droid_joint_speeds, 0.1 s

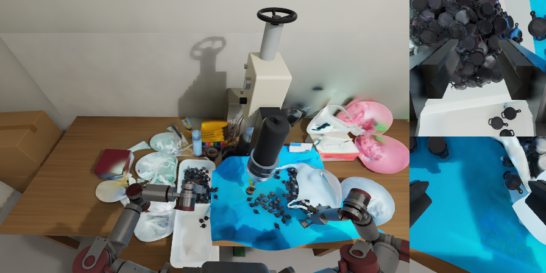R joints 136 -28 -87 -121 84 129 12, 321 -460 159, 30 3 -95, 61 -77 17, 82. L joints 7 83 -12 -89 -59 95 -85, 460 130 153, 40 -6 -92, -15 -99 0, 36. Camera -53 62 1222, 66 3 -75, 3 -100 -1

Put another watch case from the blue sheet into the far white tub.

[0.00, 0.00, 0.00, 0.00, 0.00, 0.00, 0.00, 0.01, -0.24, 0.95, 0.19, 1.35, -0.22, -0.27, 0.12, 0.56]
